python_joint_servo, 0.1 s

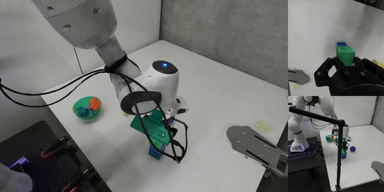R joints -14 28 -6 -132 7 159 -37, 490 -184 138, 1 0 -100, -22 98 0, 48. Camera 193 -396 705, 52 51 -68, 70 -71 0
arm.servo_j([-0.252, 0.482, -0.097, -2.296, 0.121, 2.775, -0.651])
arm.gripper.move(0.048)

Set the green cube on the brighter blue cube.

arm.servo_j([-0.243, 0.457, -0.107, -2.313, 0.113, 2.762, -0.643])
arm.gripper.move(0.008)
